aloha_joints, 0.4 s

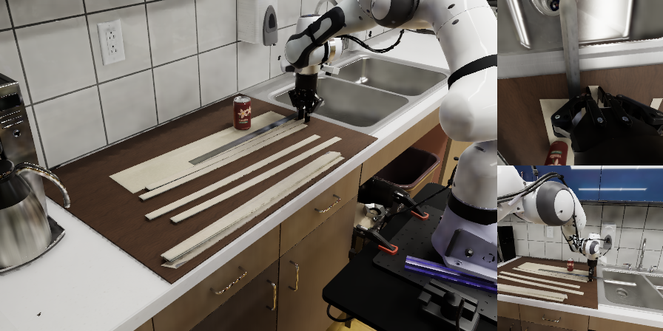R joints -32 50 7 -81 -7 131 -109, 653 -322 206, 0 -1 -100, -100 9 -1, 24. Camera -171 959 881, 56 -67 -50, -77 -64 0
[-0.551, 0.876, 0.123, -1.411, -0.124, 2.282, -1.909, 0.27]

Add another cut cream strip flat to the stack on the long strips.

[-0.554, 0.870, 0.124, -1.423, -0.120, 2.281, -1.904, 0.00]
